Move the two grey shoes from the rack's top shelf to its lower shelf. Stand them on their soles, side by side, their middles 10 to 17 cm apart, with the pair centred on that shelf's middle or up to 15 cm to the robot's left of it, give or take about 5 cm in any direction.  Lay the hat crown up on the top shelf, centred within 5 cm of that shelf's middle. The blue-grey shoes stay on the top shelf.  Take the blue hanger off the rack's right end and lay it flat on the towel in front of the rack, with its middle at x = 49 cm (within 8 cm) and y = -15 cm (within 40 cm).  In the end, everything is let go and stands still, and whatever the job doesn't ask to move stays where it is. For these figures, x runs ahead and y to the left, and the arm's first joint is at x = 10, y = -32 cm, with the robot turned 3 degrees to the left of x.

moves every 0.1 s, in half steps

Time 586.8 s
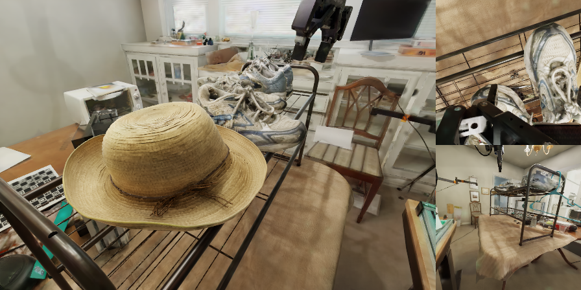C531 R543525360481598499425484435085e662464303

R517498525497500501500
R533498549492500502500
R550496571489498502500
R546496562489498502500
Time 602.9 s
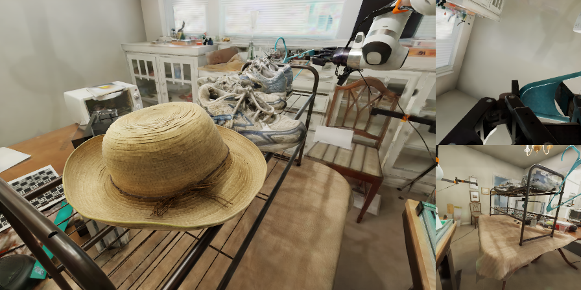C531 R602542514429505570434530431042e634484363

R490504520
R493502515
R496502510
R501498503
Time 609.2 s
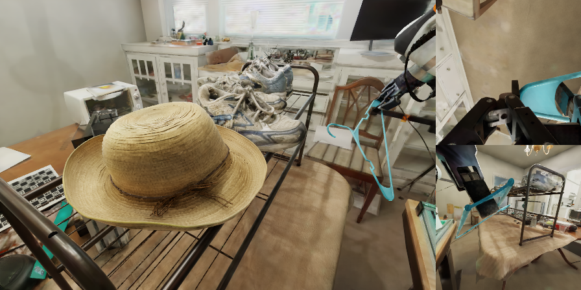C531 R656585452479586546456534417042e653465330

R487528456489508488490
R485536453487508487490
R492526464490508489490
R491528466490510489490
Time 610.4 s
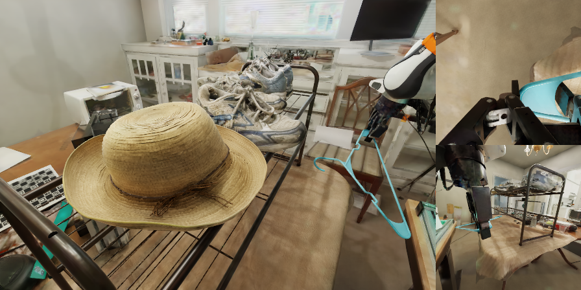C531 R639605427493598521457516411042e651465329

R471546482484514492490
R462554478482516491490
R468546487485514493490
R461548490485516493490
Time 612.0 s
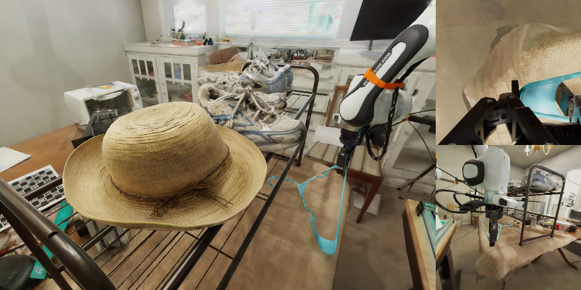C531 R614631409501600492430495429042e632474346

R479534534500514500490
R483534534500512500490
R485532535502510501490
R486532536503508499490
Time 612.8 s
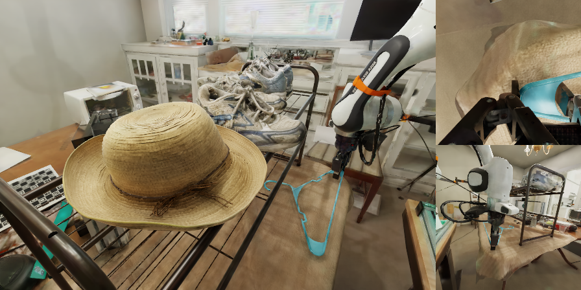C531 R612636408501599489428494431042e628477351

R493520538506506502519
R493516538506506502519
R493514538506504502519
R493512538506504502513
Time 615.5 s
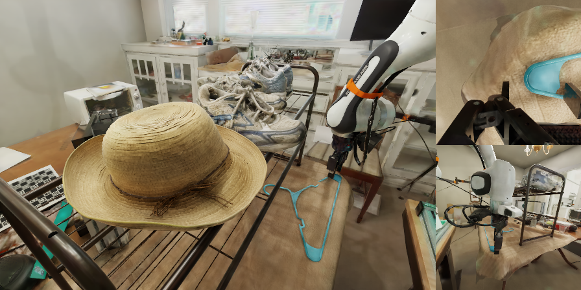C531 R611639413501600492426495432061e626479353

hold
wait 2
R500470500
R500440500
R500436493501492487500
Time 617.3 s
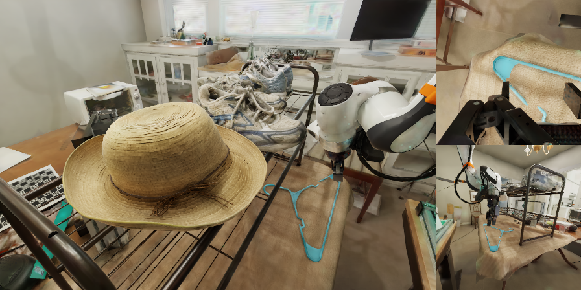C531 R600617391539587530472543414061e631467328

R455428436535468489500
R444422427539464491500
R440416427540462497500
R437414427540460500500
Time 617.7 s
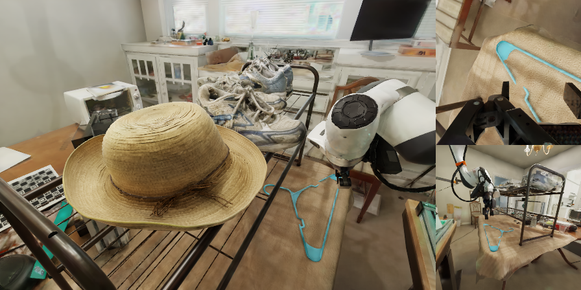C531 R591608379535579551492557418061e639465322

R437412432540460504500
R435410435541460507500
R432408438541460509500
R429406441540458511500
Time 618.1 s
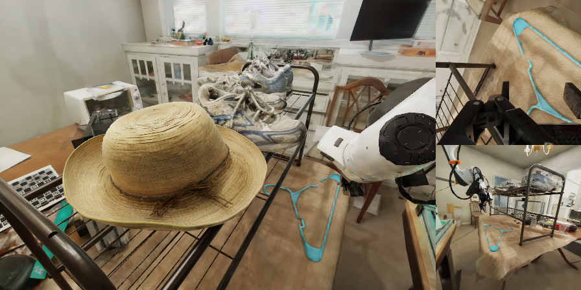C531 R582597367521569570508570429061e648463318

R426406441539458513500
R425406443538458515500
R424406445536458518500
R422404444536458518500
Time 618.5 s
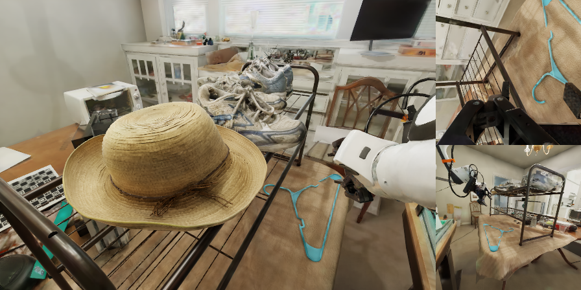C531 R571585357501557582519581444061e654463316

R421404445535456520500
R420404447534456521500
R420402447533456523500
R420402450533456523500
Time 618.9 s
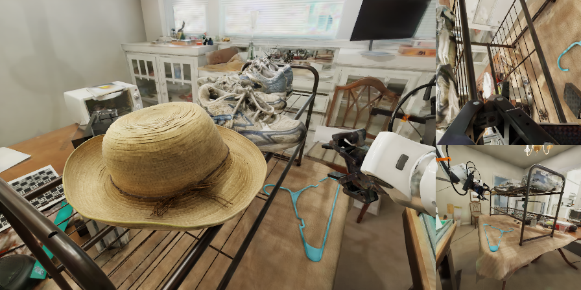C531 R560572349478543588523590462061e660464315

R420402450533456523500
R420402450532456525500
R420402450530456524500
R420400450529454525500
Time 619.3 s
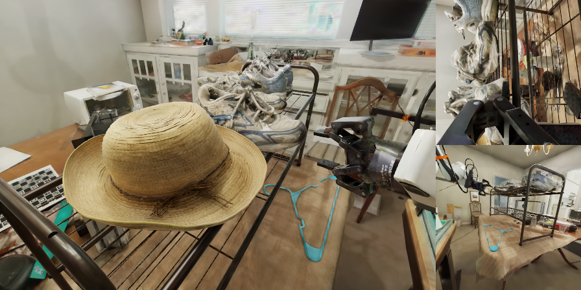C531 R548559343455527586522596482061e665464314

R444426462520468520500
R467454474510480514500
R481478481504490509500
R485486486502492508500
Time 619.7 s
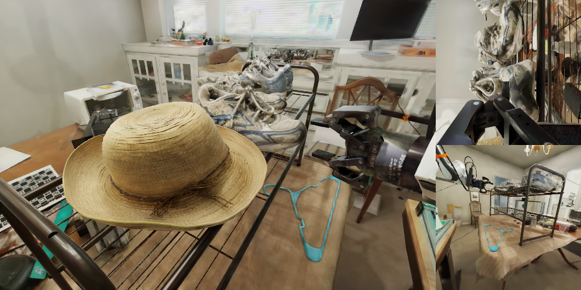C531 R545553340447519583519598489061e668465315

R485490486501492506500
R484492488501494506500
R489494488500496504500
R491496492
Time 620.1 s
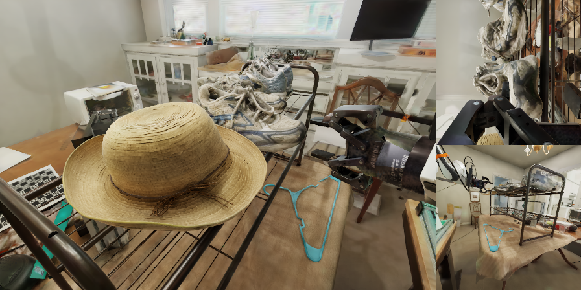C531 R543552339445517582517598490061e668465315

R493498496
R494498498
R496500500
hold
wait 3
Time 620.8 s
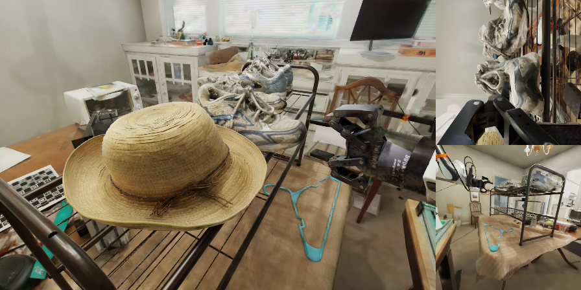C531 R543551339444517581516598490061e668465315

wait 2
R499504502
R499504502
R489504517
R479504529
R474504538
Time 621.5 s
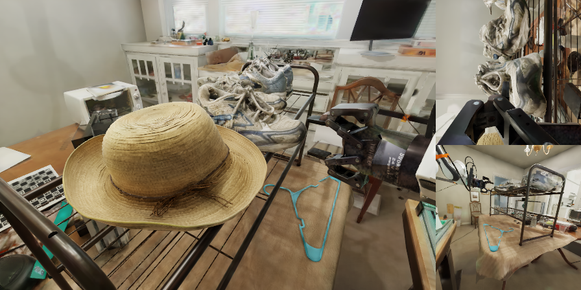C531 R542551340444517581516598491061e666465315

R473506540
R476508534
R477508528
R481508523
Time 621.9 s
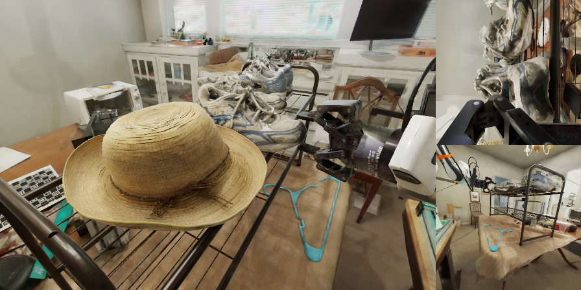C531 R539552345445517582516598491061e663464315

R482508522
R484506521
R484506521
R488506519
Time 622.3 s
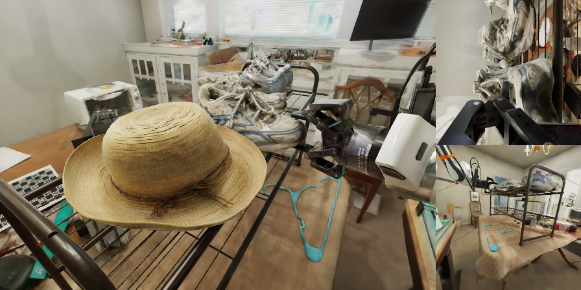C531 R537552347445517582517598491061e661464314

R491504514
R495504508
R496504507
R497504505
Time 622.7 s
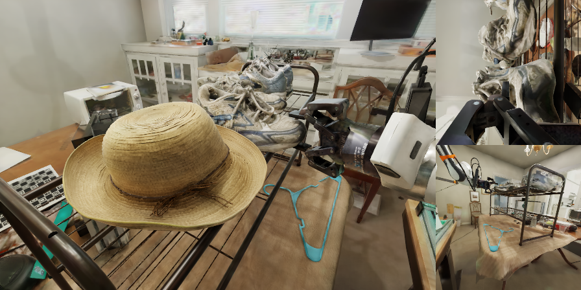C531 R536552348445517582517598491061e661464314

R497504505
R497502505
hold
hold
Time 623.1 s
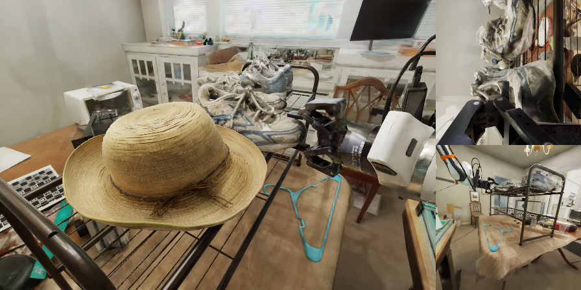C531 R536553349445518581517598490061e661464314

hold
hold
hold
hold
hold
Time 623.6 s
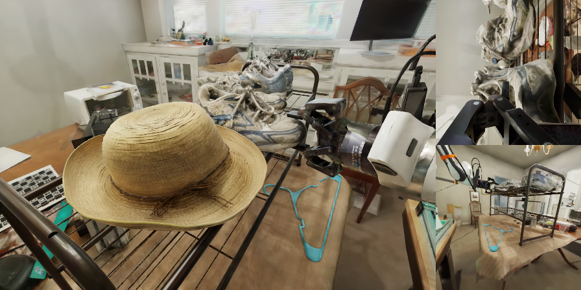C531 R535553348444518581517598490061e661464314

R503500499500500500460
R502500501500500500460
R502500501500500500460
R502500501500500500460
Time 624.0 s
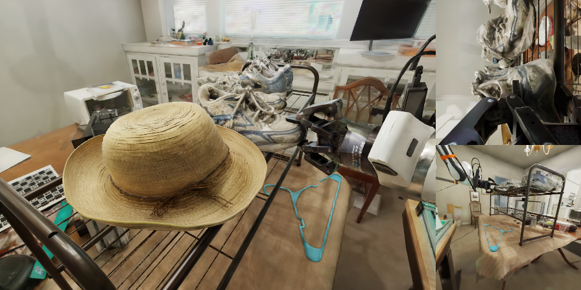C531 R535552348444517581516598490039e661464314

R503500499500500500460
R503502499500500500462
R503502499500500500462
R503502499500500500462
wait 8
R509456501505500508490
R516412501508500514490
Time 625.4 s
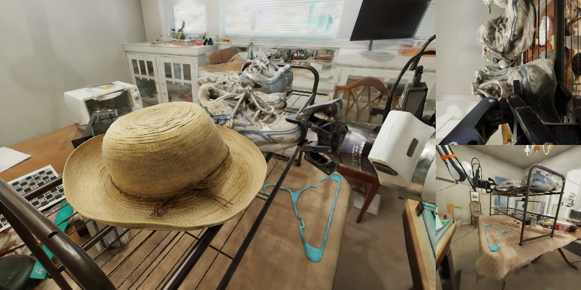C531 R535552348444517581516598490039e662464314

R535408477510506518490
R556412457511512524490
R572428439511518524490
R560448446510514518490
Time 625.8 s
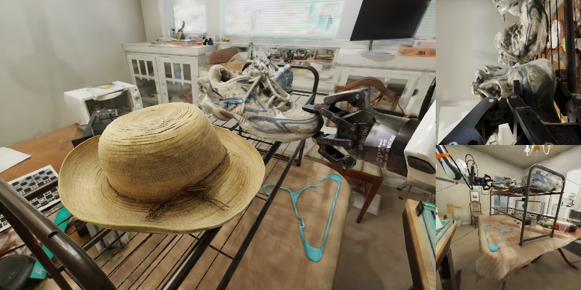C531 R541544342447510584507599492039e668465313

R561464444509516515490
R565472446509520513490
R572478439509524513490
R555480447508520510490
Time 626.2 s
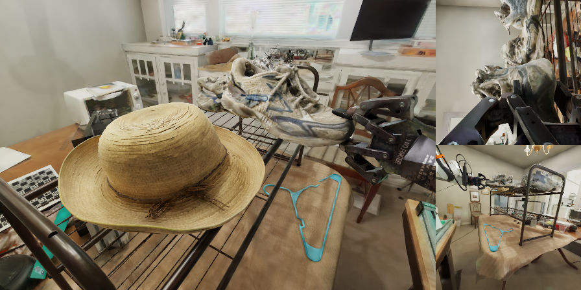C531 R551543334454505588502600495038e668465311

R554488444509520508490
R557494444509522508490
R566498437508524505490
R550496444507520504490
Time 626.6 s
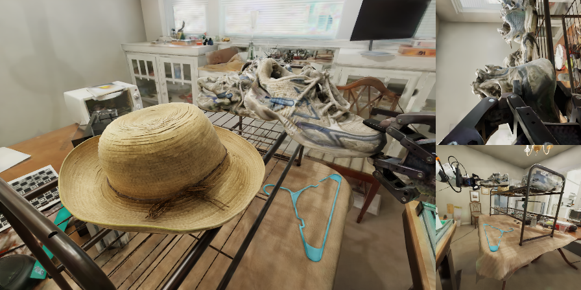C531 R561545327461502592499600497038e664464308

R552502443507520504490
R559506445508522503490
R568512441508526503490
R554508449506520502490
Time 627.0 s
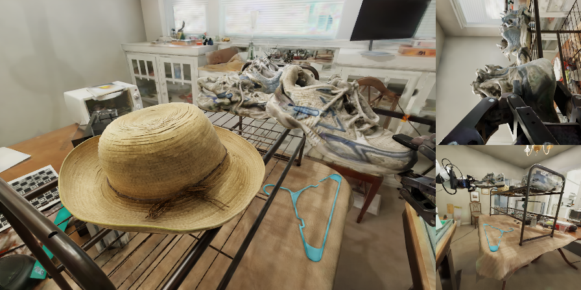C531 R569549321469500595497600499038e657464304

R554516449507520500490
R559524452506520499490
R568532448506522499490
R555524454506518499490
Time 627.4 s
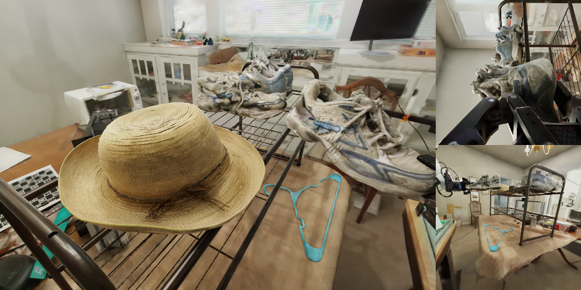C531 R578556316477501597498600499038e648464300

R545534455505516496490
R539544456502514494490
R541556457500514493490
R533540462502512494490
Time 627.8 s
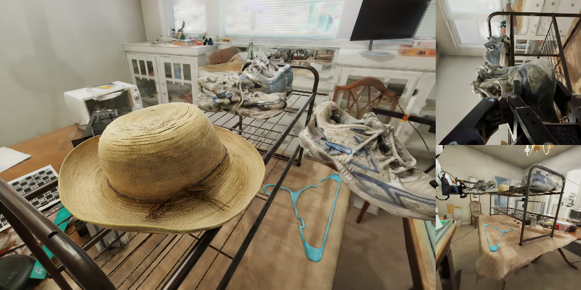C531 R583565312481503598501600497038e638465296

R519548462500508493490
R506558461497506493490
R498568458494504491490
R496558465495504492490
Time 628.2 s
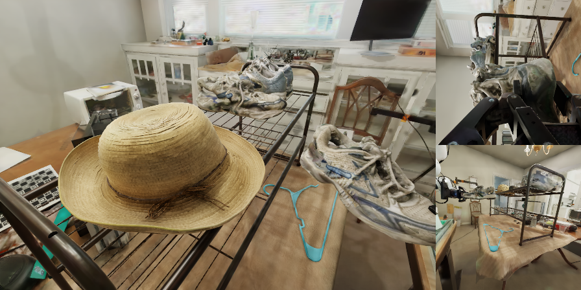C531 R584575308482508598504600493038e628468292

R487550468494504494490
R479540473496502495490
R474532477
R472524480498500496490
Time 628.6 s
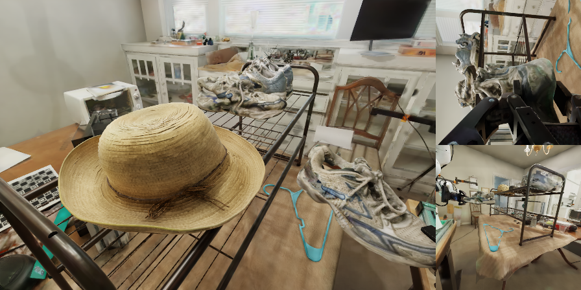C531 R583583305482512598508599489038e621471289

R476518482
R479512484
R480508487500502500490
R481508488
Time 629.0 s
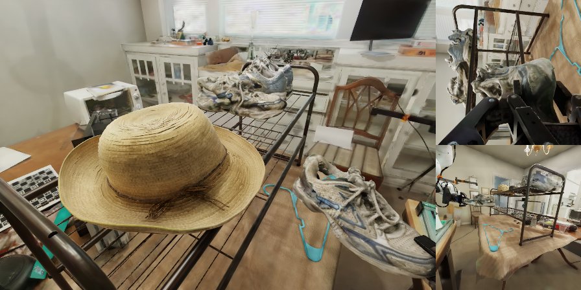C531 R581587304482515597509599487038e617473288

R480506490500500500490
R480506490
R484502492
R487496494
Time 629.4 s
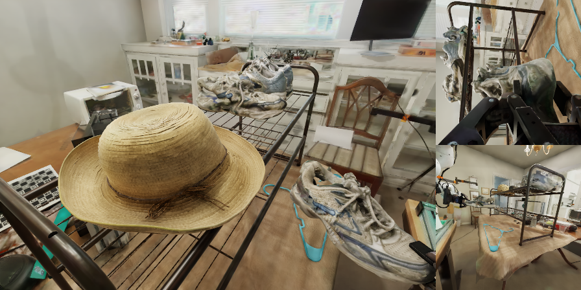C531 R580589303481516597510599486038e615474288

R489492495
R489490495
R489488495
R490488496
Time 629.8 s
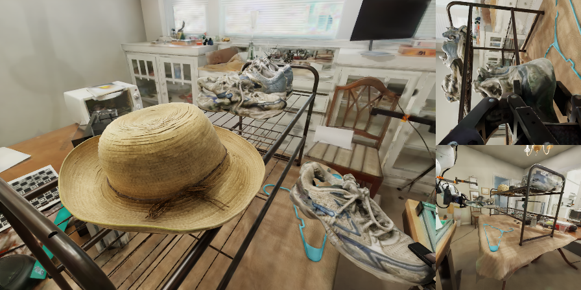C531 R579590303481516597509598485038e615475287

R492488497
R495488497
R498488496
R500490496
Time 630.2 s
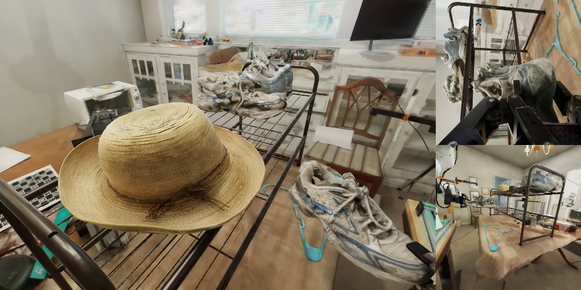C531 R578589302482515597508599486038e614475287

R501492498
R501496498
hold
hold
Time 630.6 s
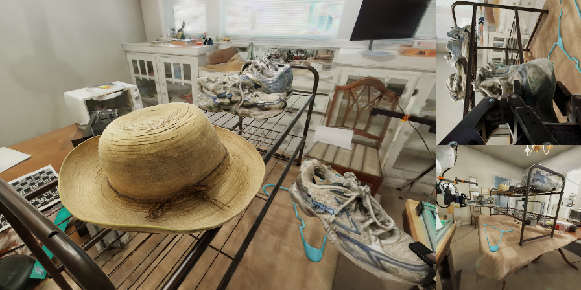C531 R578588302481514597508599487038e614475287

hold
hold
hold
hold
R473500509499498497490
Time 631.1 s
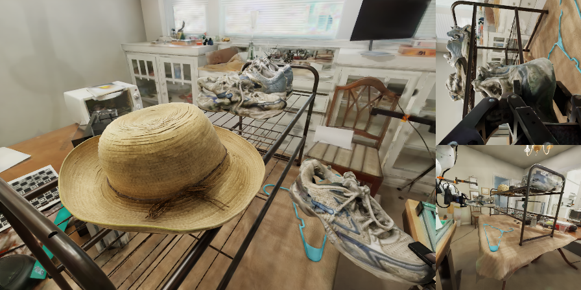C531 R578588302481514597509599488038e614475287

R443500519500498496490
R422500526502496494490
R410504531499492494490
R406510533498488496490
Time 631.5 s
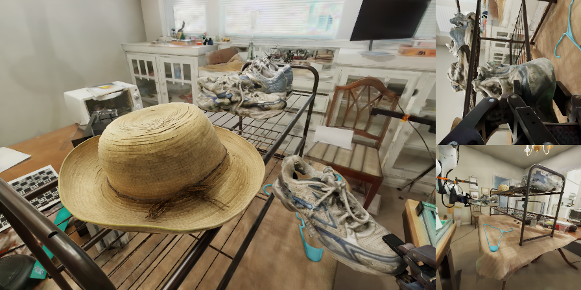C531 R567586305478512597511599490038e613475288

R408514530495486497490
R408516530495484497490
R407516527495482497490
R409516528494482498490
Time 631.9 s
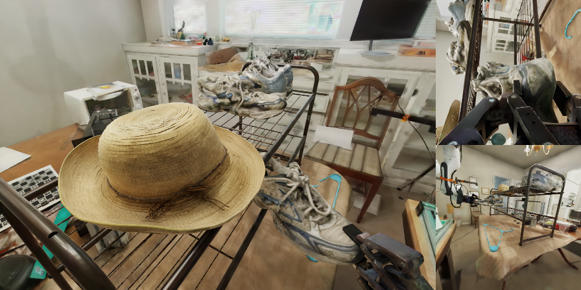C531 R553586310471511595513599492038e611476291

R407518527494482498490
R406518528492482497490
R407518527493482496490
R407518527493482496490
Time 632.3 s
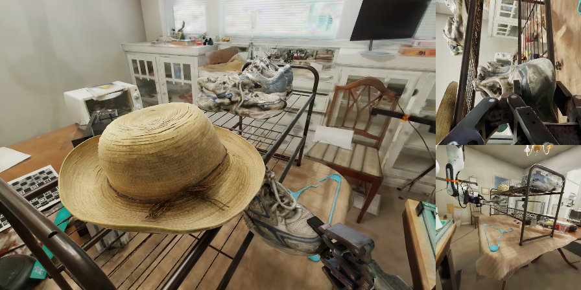C531 R539586314462511592513599493038e609476293

R407518527493482496490
R409520525493482496490
R406520526493482496490
R409520525493482496490
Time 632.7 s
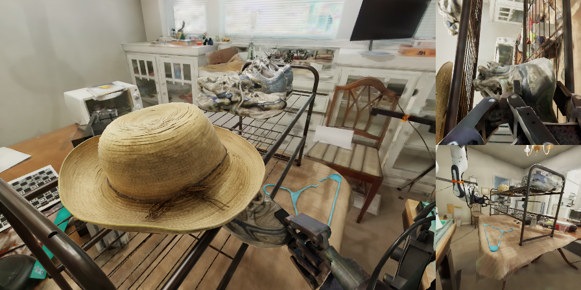C531 R525586318454511588514599495038e606477296

R415520522493482496490
R434520515493486496490
R449530510493488496490
R459538505492490497490
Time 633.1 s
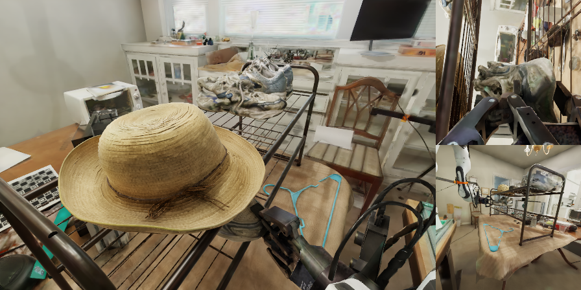C531 R516587321449511586514599496038e604478298

R465542504492490497490
R469544504492492497490
R473540505492494497490
R476538504492494497490
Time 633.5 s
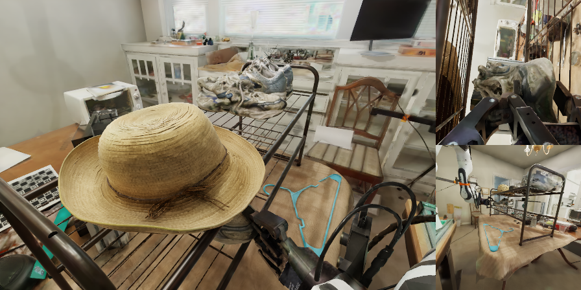C531 R512589322447510584515599497038e601481298

R479536503491494499490
R480534502489494498490
R482534503489494498490
R485530502489496498490
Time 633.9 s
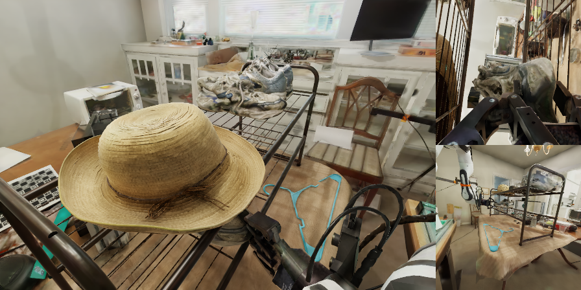C531 R510591323446511584516599498038e599482298

R490526501491496499516
R493524500490496501516
R494522498490496501516
R496522500491496499510
